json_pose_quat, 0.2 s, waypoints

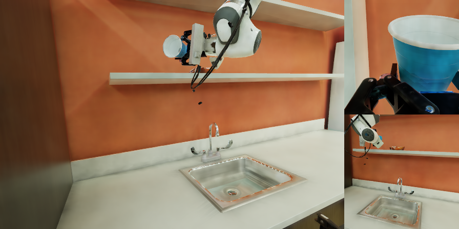R 672 133 612, 89 43 13, -11 -7 99, 71. Camera -53 453 421, 92 -36 -13, -37 -93 -5
{"arm": {"position": [0.672, 0.133, 0.612], "rotation": [0.398, 0.354, 0.556, 0.638], "gripper": 0.071}}

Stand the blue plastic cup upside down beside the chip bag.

{"arm": {"position": [0.714, 0.142, 0.613], "rotation": [0.432, 0.335, 0.561, 0.621]}}
